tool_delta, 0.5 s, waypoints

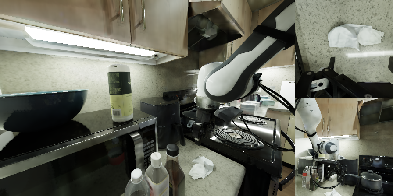R 248 279 400, -3 100 4, -84 0 -55, 88. Camera 420, -1 15 99, 100 5 0

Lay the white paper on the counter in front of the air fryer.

R501501498500500500499
